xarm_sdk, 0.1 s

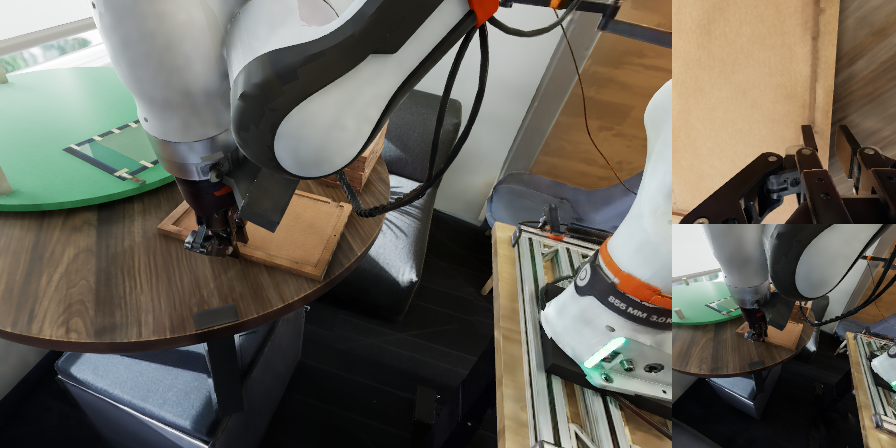R 519 171 24, 1 -25 -97, -9 96 -25, 22. Camera 295 485 391, 21 -74 -65, -93 -36 12
arm.set_servo_cartesian([519.1, 170.8, 24.0, -165.6, -0.6, -175.0])
arm.set_gripper_position(211)

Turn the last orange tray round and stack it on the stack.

arm.set_servo_cartesian([518.3, 169.7, 18.7, -165.7, -0.1, -175.0])
arm.set_gripper_position(213)
